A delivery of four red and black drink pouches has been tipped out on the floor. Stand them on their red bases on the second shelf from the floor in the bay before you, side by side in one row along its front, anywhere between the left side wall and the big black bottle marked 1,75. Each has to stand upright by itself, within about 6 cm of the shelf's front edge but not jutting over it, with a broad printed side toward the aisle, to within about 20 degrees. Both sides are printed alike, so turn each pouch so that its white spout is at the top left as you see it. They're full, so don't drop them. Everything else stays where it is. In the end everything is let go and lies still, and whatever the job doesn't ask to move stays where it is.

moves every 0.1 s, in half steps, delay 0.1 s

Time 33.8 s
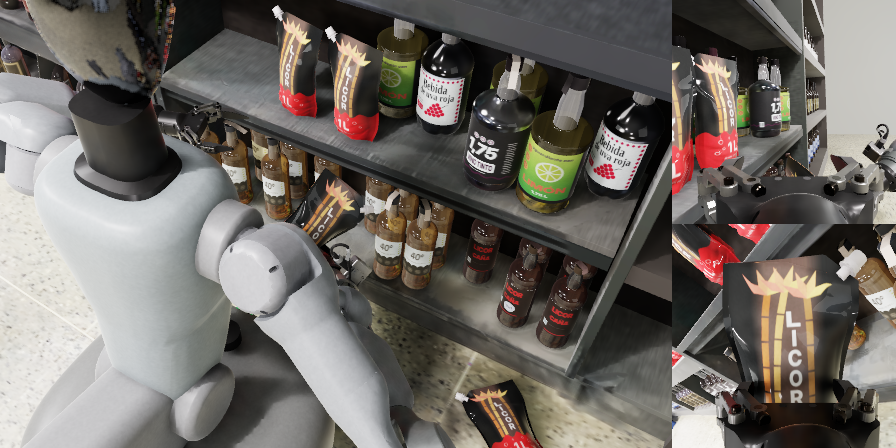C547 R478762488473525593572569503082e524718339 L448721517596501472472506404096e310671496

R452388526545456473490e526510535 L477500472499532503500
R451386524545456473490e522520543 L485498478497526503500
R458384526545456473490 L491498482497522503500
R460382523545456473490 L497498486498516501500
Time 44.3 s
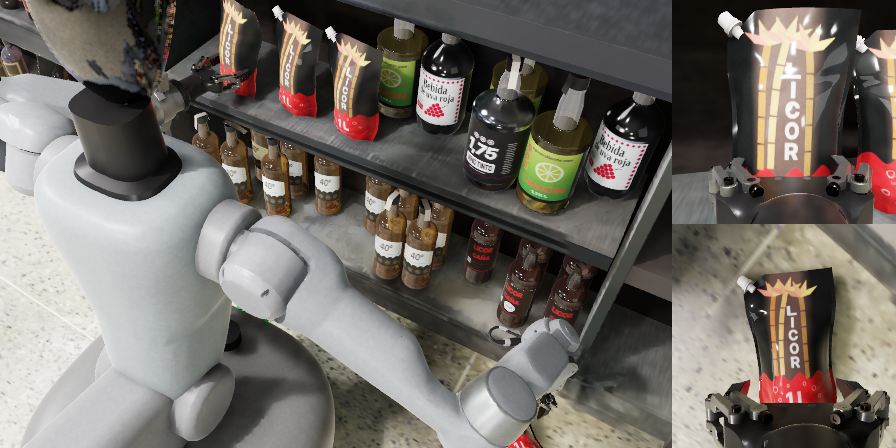C547 R593829413498600503598502520096e544709357 L445719580570502571571503430082e315675503

L498514501
L497518499
L497524499
L497528499
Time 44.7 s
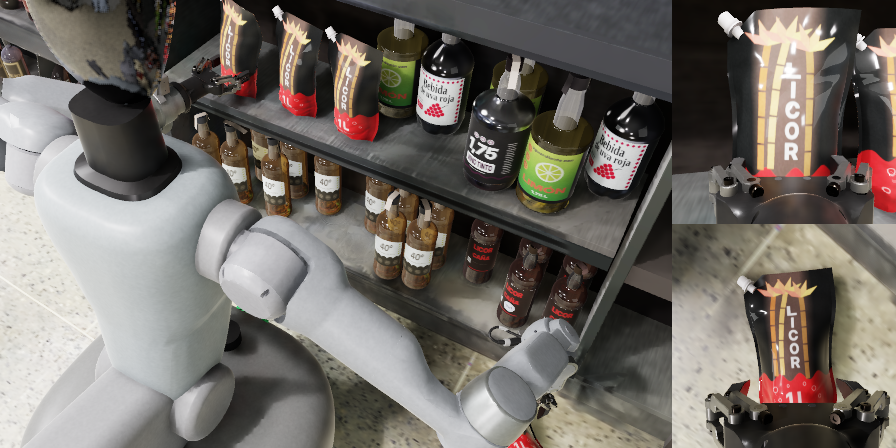C547 R593829413498600503598502520096e544709357 L445720580570500571571503430082e315676504

L497532499
L495538498
L495542498496500506490
L495542498496500506490
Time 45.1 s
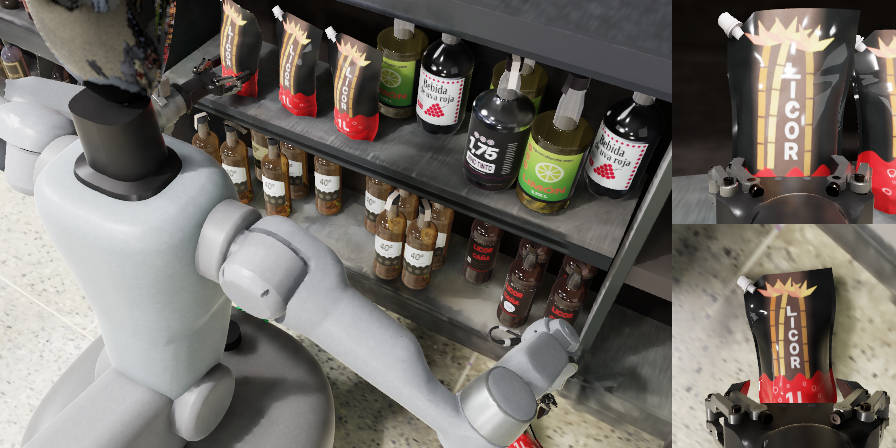C547 R593829413498600503598502520096e544709357 L445720581570498571571503430082e316677505

L500500500500500500490
hold
L500504500
L499504498
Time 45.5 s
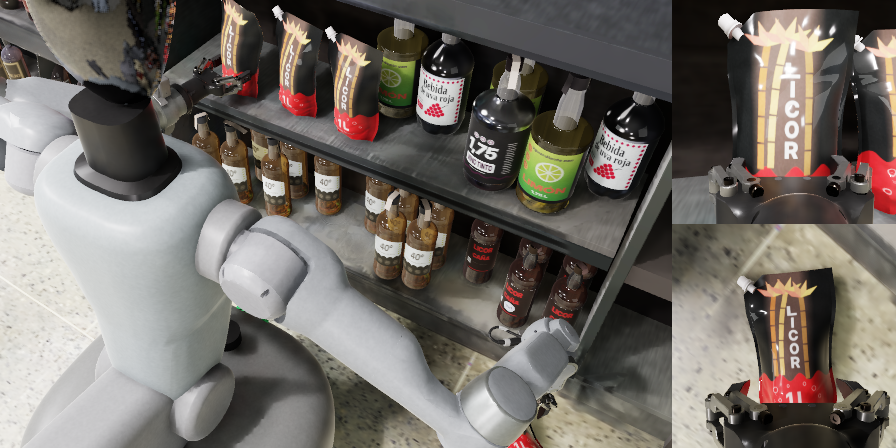C547 R593829413498600503598502520096e544709357 L446720581571498571571504429082e316677505

L497504499
L497504499500500500517
L499504498500500500517
L499504498500500500514
